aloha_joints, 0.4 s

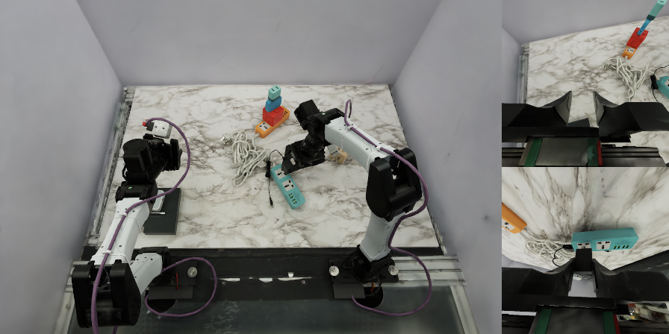R joints 24 106 84 -60 -6 93, 323 -97 104, 7 17 -98, -93 -35 -12, 37. L joints 1 58 33 4 15 5, 339 276 183, 91 -22 -34, -24 -97 0, 45. Camera -168 41 960, 49 -1 -87, -1 -100 0
[0.018, 1.008, 0.581, 0.076, 0.256, 0.081, 0.50, 0.423, 1.855, 1.467, -1.045, -0.111, 1.619, 0.41]

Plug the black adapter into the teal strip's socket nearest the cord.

[0.018, 1.008, 0.581, 0.076, 0.256, 0.081, 0.50, 0.422, 1.861, 1.483, -1.054, -0.109, 1.605, 0.00]
